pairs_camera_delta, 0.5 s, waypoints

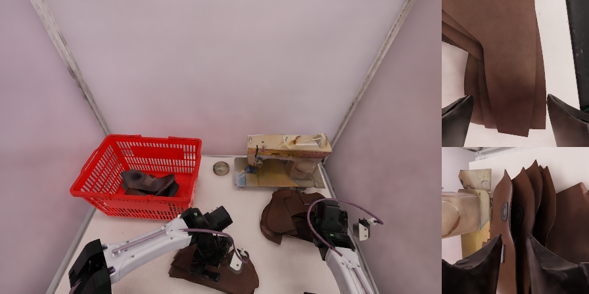R 389 251 782, 61 -1 79, 2 100 0, 25. L -38 397 693, 30 83 46, -36 55 -76, 79. Camera 878, 0 -71 -71

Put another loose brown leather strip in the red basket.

R: position x=+0 y=+0 z=+0 rotation rx=-0.1 ry=+0.0 rz=+0.0 grip=+1 | L: position x=-1 y=+15 z=+13 rotation rx=+0.2 ry=-1.3 rz=+1.9 grip=+1
